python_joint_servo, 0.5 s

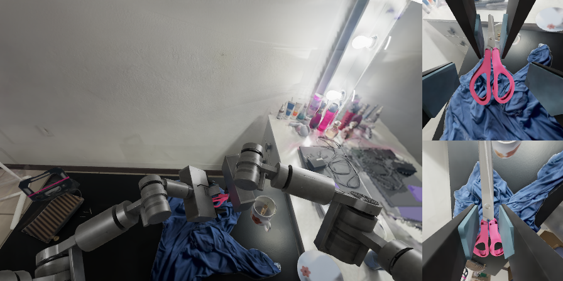R joints 148 -102 17 69 46 -90 -31, 424 -78 189, 15 10 -98, -96 -23 -16, 23. L joints -107 -103 154 -90 -8 69 12, 411 -32 196, 28 -58 -76, -96 -23 -17, 82. Torso joints 145. Base. Camera 78 -1 821, 69 -2 -72, -1 -100 1
right.servo_j([2.586, -1.787, 0.293, 1.197, 0.796, -1.578, -0.535])
right.gripper.move(0.023)
left.servo_j([-1.872, -1.802, 2.682, -1.579, -0.144, 1.210, 0.217])
left.gripper.move(0.082)
torso.move(0.145)
base.move(0.000, 0.000, 0.000)

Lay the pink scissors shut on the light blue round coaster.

right.gripper.move(0.000)
left.servo_j([-1.890, -1.758, 2.687, -1.792, -0.167, 1.379, 0.183])
